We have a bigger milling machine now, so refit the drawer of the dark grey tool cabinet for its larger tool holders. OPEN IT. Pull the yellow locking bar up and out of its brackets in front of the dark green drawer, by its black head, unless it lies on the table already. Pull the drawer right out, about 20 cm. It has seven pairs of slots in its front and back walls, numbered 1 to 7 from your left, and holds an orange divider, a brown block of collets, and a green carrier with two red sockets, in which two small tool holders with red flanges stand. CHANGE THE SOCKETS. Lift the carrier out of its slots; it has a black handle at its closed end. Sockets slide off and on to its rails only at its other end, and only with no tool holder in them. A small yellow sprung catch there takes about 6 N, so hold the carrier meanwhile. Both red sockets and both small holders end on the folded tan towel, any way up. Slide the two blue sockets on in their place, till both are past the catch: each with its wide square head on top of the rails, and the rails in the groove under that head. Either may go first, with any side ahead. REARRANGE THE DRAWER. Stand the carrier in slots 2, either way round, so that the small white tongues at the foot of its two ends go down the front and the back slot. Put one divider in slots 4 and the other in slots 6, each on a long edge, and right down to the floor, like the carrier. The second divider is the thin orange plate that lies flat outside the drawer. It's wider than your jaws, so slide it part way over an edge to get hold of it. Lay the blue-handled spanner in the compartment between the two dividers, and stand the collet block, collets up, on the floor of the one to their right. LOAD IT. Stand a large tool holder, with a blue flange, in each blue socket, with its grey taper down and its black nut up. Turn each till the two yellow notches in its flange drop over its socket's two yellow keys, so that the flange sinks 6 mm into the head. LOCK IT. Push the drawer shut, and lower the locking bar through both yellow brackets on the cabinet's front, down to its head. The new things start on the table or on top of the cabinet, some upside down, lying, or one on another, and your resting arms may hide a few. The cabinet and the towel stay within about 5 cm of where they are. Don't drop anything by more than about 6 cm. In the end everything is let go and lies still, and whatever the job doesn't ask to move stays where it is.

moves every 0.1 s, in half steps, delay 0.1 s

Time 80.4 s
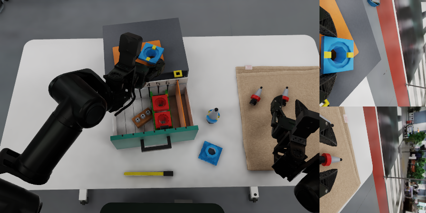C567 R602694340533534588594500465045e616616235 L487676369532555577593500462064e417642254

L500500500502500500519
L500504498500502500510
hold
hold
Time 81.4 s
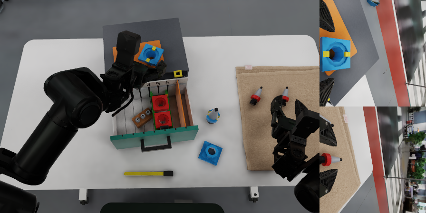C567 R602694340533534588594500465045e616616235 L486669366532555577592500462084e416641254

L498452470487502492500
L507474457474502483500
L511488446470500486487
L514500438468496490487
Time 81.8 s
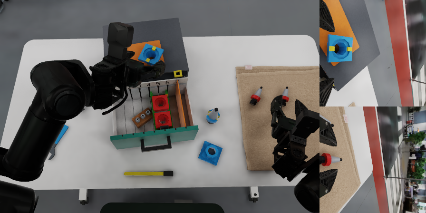C567 R602694340533534588594500465045e616616235 L486664359537562569592490461084e416640255

L512502454477498493489
L514508454475496497474e513496510
L511514440470492502478e510490513
L511512456478496501483
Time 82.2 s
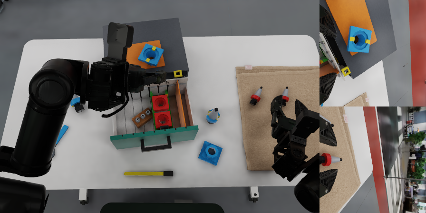C567 R602694340533534588594500465045e616616235 L489665345535576555593479469057e422641257

L513516458476494503485
L511518444469490506490
L522522435465490507493e492480519
L517526439463490509500e459456527
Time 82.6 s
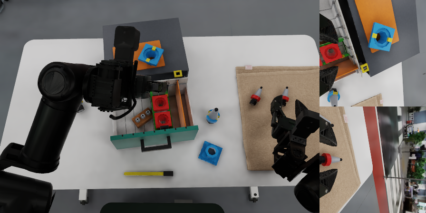C567 R602694340533534588594500465045e616616235 L491668336531585542595476478044e423639259

L503530447466490514500
L502528451468488518500
L506526453468486518500e472418548
L503526461470486520500
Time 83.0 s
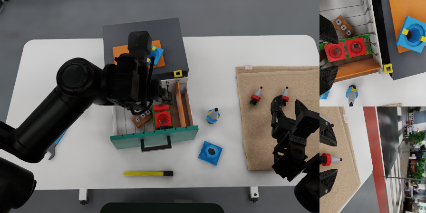C567 R602694340533534588594500465045e616616235 L495674323521596518598480495043e417628266

L497516480484492514500
L502514482485494512500
L509512477481492510500e513454527
L509512479483492512500
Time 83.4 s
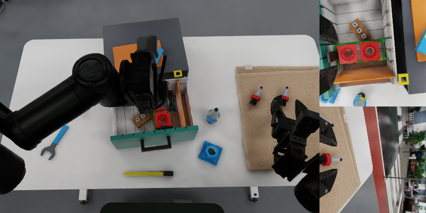C567 R602694340533534588594500465045e616616235 L495678318512599506599488503043e417619271

L505506489491496507500
L505508489491496505500
L505506489491494505500e512468515
L506506487491494507500e514466516
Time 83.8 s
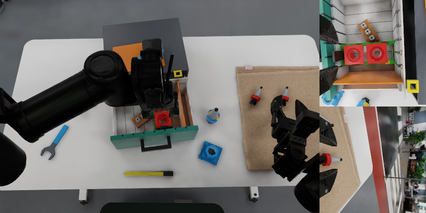C567 R602694340533534588594500465045e616616235 L496680315507600497599493509043e420614275

L505506489491496509500
L507508489491496507500
L507506489491496505500
L505502493494498503500e509476509
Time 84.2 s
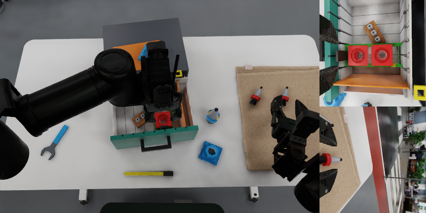C567 R602694340533534588594500465045e616616235 L496681313502600491599499512043e423611277

Le503478508
hold
hold
hold
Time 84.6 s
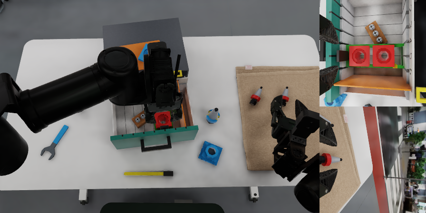C567 R602694340533534588594500465045e616616235 L497681313501599490599500513043e424609277

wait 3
L503530496
L505558489
L500566486
L500556488
L499530494e504500501
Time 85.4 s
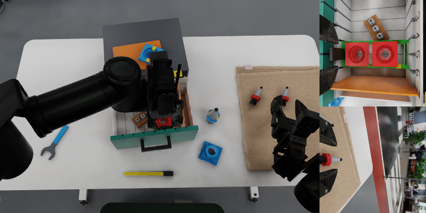C567 R602694340533534588594500465045e616616235 L498691312502599490599499513043e425611277

L499512494e502492504
L498502498498500500460
L500500500500500500460
L500500498500500500467
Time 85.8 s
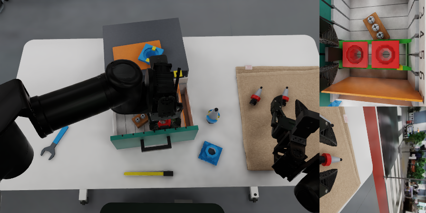C567 R602694340533534588594500465045e616616235 L498693311502599489599500514030e425611277

L500500498500500500475
L500500498500500500475
L500500498500500500475
L500482498
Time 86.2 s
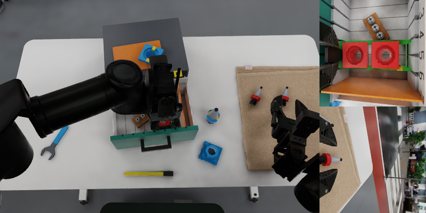C567 R602694340533534588594500465045e616616235 L498693311502599490599500514026e425611277

L500464500
L502442500
L502432502
L501426504
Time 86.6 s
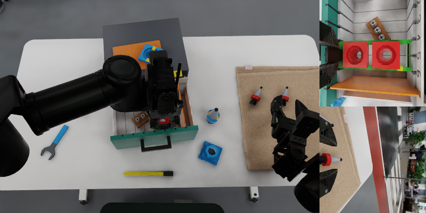C567 R602694340533534588594500465045e616615235 L497686311501599489599500513026e424608277

L501424504
R470470484496484497500 L500424500510500501490e481452506
R439442467493468493500 L502426498518500502490e472446504
R429424463493462493500 L499426494525502503490
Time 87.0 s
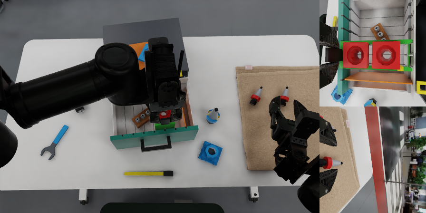C567 R597691338527535590596498472045e618612232 L498672310501600493599500514026e421601278

R423428463493462493500 L497428494527500505490
R434434470495468495500 L496450499524508497490
R442442475495472495500 L496474502521516491490
R451448480495476495500 L491488505517518492490e462466489
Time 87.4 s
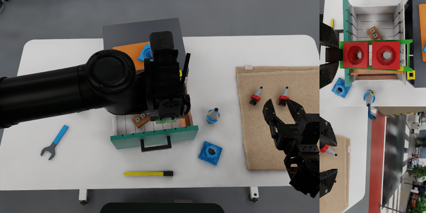C567 R583678331505539592600492498045e625599222 L498661309502600509600497509026e415594278

R452446484496476497500 L491486505517518490490e462460487
R450444484496474497500 L481482510517518492490
R454446486497476494500 L481486508515518492490
R452446488497476494507 L483486506515518490490
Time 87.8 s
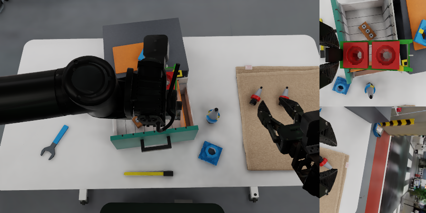C567 R572667326489543589598488518045e627592214 L497658309512597520599489492026e406589274

R448446486495474495507 L483482506517520488490
R455446492498476496505 L483480508515518488490e457484475
R453446492498476496509 L481480508513518488490e456484473
R451448492495474495508 L475480509515520490490
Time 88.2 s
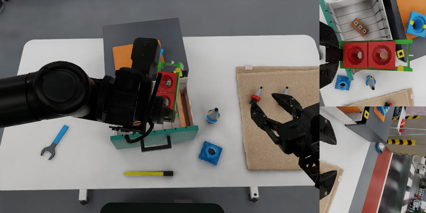C567 R563659324476547585593486534052e628588210 L495656309523594525596482478026e399588270

R453448496497476494506 L477482507513518490490
R455448498497476494510 L479480507513518488490
R449450496495472495509 L477478507513522488490
R456452500498476496507 L475480509511518491490
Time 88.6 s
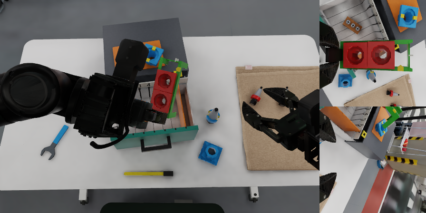C567 R551649321460553575583485554063e628586210 L490653308536589528588477459026e390587264

R454452502498476496511 L475478509511520491490
R448452501495472495509 L473478507511524491490
R458454505497478494507 L473480511509518493490
R459458507497478494500 L473480511507520495490
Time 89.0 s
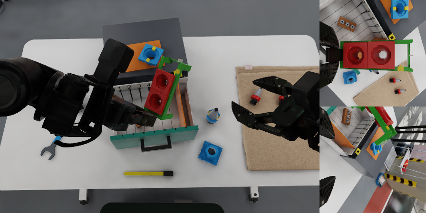C567 R542641321450557565571485569073e627586216 L486650308546585526579474444026e384586259

R448458505495472495500 L473480507507528495490
R459462507498478496500 L475480513507520495490
R459464507495478495500 L473482513508520499490
R448466505493470493500 L469484510506528501490
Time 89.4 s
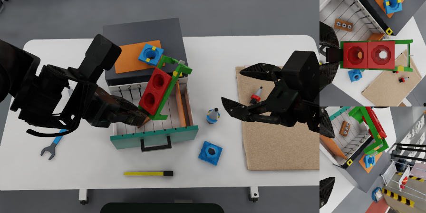C567 R532635320441562552557486581074e625586226 L482648307553583519565475429026e382585256

R459466509498478496500 L475484513506520501490
R459472509495478495500e478512561 L476484515506520503490e502502502
R444474503491470493500e466514581 L469486510507530507490e505500505
R455474508496480497500 L481488512507518505490
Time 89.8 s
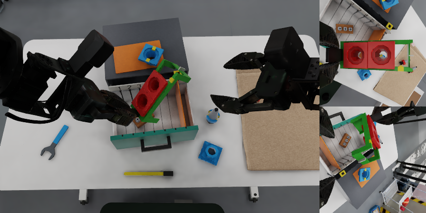C567 R523630321436566538541487590074e621586237 L476647308553584512553478418026e382585256

R461482507495480495500 L481488512509520507490
R444482501493470493500 L469492512510530513490
R458486503496480497500 L481490510507518509490
R460494503495480495500 L481492510509518509490
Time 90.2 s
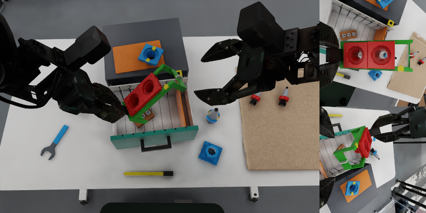C567 R513626321432570523523490597074e614586251 L471646309549587507540485409026e383583257

R445496499493470491500 L466496514512528515490
R431496493493466491500 L462496517514528518490e495466491
R445500497493474493500 L466498516514522516490e495468489
R457502497493480495500 L470498514512518513490
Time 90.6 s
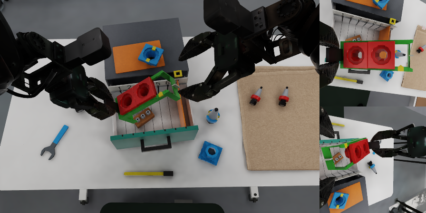C567 R502625319434575506503494600074e605584261 L465646311540591505524495403026e383580257

R478502501498488498500 L483496510507510505490
R482502500498490498500 L495496505
R480504499498490496500 L499496506
R476502499498490496500 L501496506
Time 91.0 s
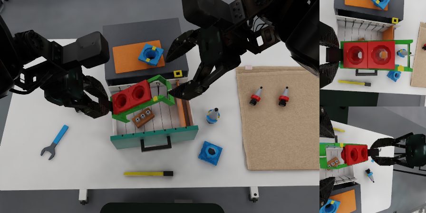C567 R496626318435576497492497600074e599583267 L462646312537593506518499402026e382577255

R484502498498492498500 L501496506
R486502500498492498500 L501496506
R488502500500492498500 L501496506
R486502500500494498500 L499496504
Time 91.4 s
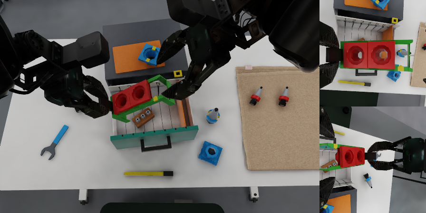C567 R492626318437577492486499599074e595582270 L462646312537593506518499402026e382577255

R488502500498494498500e481506512 L499498504
R490502499e485508510 L500498502
R496502501
hold
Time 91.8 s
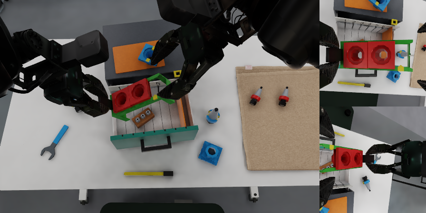C567 R490626317438578489482500598074e592582272 L462645313537593507518500402026e382577255

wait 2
R488518500501500496500
R480532499
R481528494499500496500
R487524496
